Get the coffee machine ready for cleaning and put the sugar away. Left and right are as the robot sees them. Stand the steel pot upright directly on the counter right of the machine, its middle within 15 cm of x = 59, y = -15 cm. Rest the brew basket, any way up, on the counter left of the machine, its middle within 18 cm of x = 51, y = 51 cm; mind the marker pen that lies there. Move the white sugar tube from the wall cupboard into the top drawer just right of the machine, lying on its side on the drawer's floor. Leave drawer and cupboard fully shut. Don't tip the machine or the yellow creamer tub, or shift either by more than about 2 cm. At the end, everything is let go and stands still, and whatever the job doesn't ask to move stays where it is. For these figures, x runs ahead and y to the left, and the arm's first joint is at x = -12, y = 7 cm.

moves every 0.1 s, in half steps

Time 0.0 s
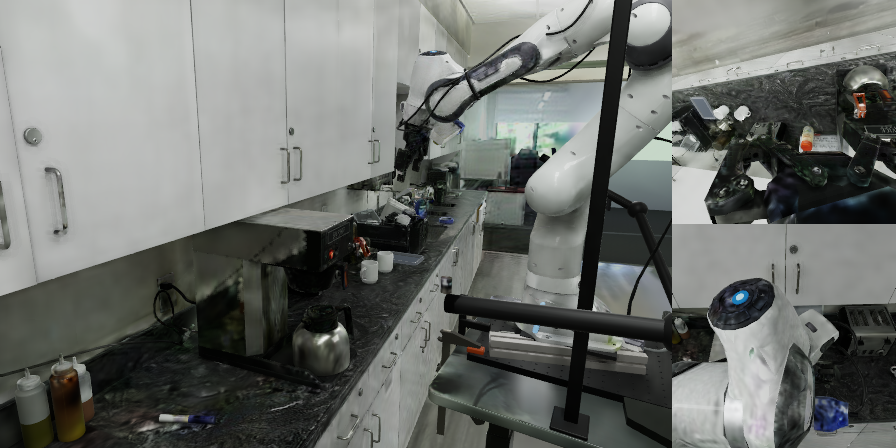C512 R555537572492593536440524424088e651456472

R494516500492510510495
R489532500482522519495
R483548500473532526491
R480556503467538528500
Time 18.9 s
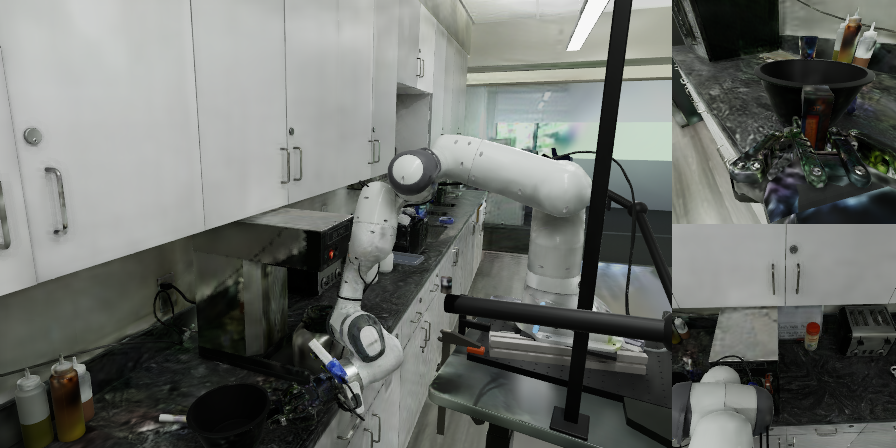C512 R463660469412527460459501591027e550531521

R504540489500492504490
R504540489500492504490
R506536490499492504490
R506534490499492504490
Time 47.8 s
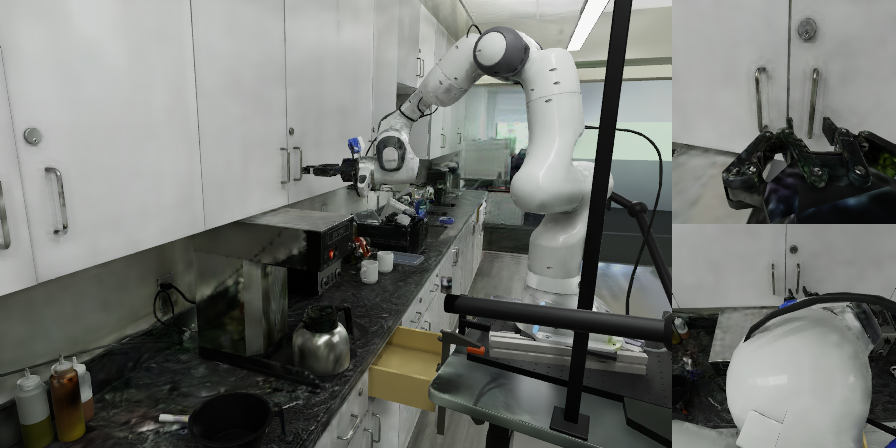C512 R477532604402501520520499598044e604459524

R466494527
R467494528
R470494527
R475494525
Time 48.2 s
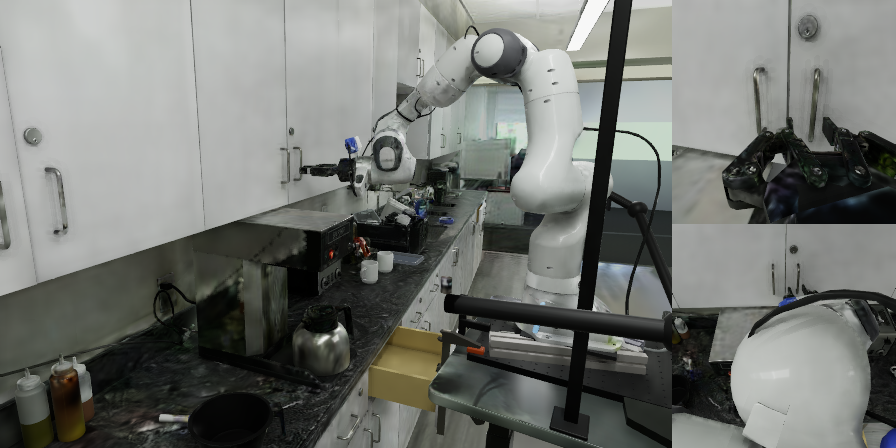C512 R475532605402501520520499598044e603460525

R480494524
R482492523
R482492523
R483492521
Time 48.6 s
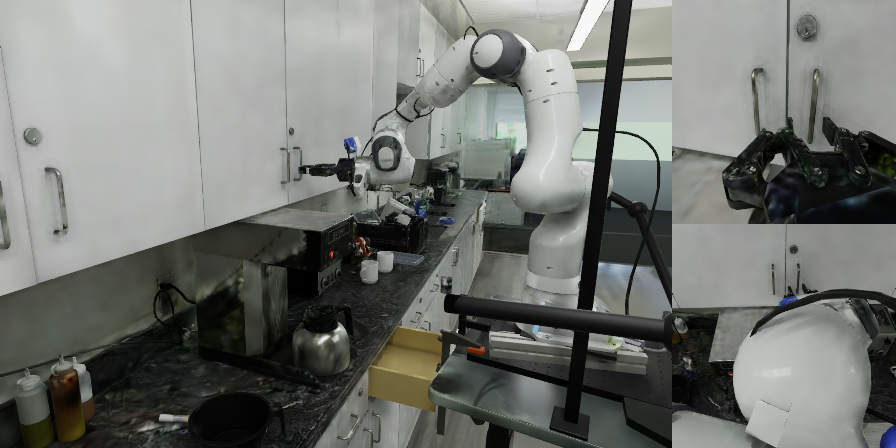C512 R474532606402500520520499598044e603461526

R486494520
R489498513
R493500508
hold
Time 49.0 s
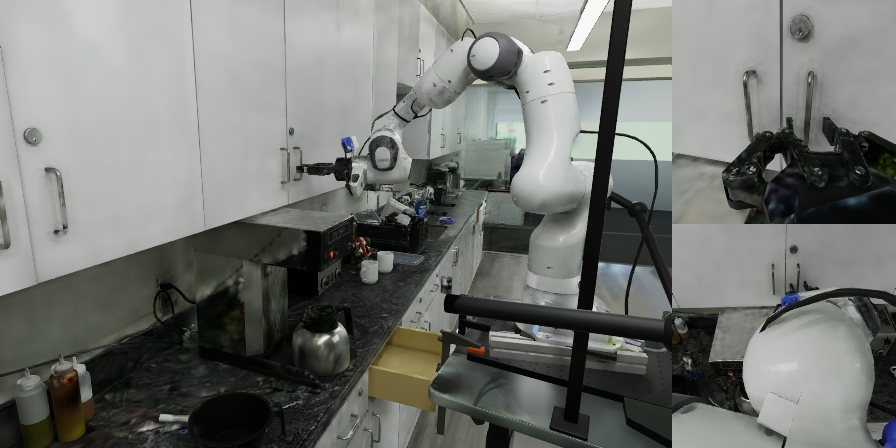C512 R472532608402500521521500598044e602462528

hold
R503498497
R503498497
R503498497
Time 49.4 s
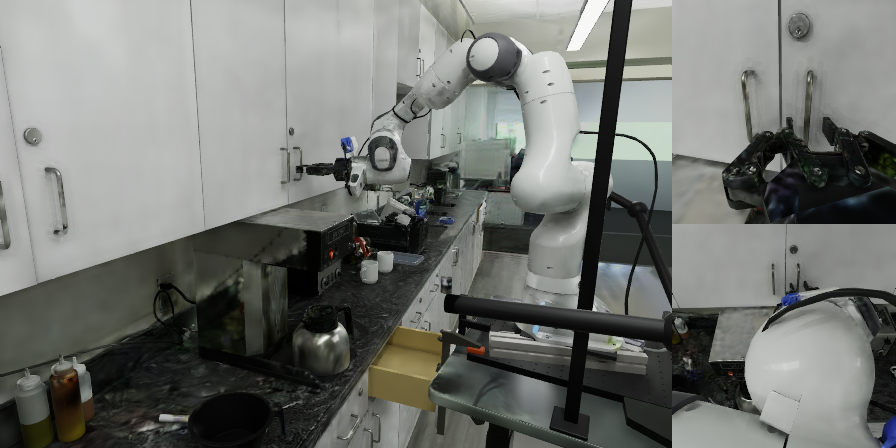C512 R472532608402500521521500598044e602462528

R503498497
R503498497
R503498497
R503498497
R503498497
R503498497
R503498497
R503498497
R503498497
R503498497
R504500495
R504500495
R503502497
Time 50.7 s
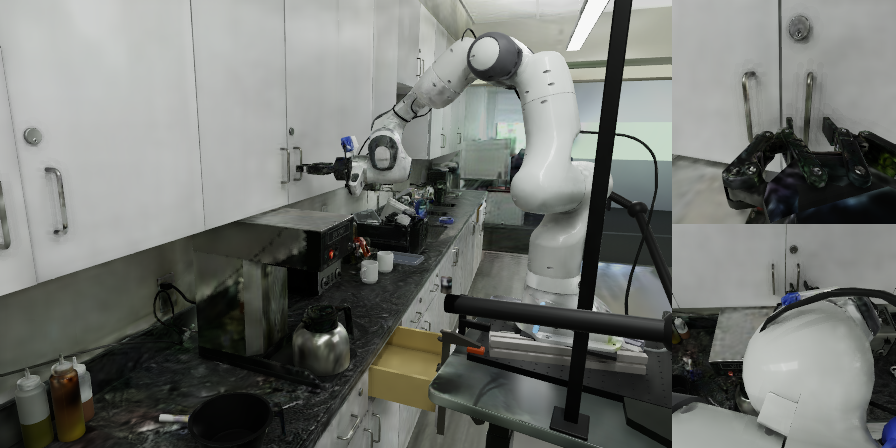C512 R472531608402500521521500598044e602462527

R503502497
hold
hold
hold
